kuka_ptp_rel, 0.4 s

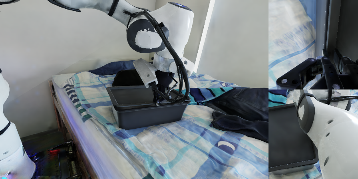R joints -2 3 -21 -116 20 119 -19, 547 -163 117, 13 26 -96, 24 93 28, 17. Camera 195 -517 369, 51 77 -39, 85 -53 6

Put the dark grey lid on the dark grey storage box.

PTP_REL {A1 0.01, A2 0.02, A3 0.00, A4 0.00, A5 -0.01, A6 0.06, A7 0.01}
GRIP(0.2)
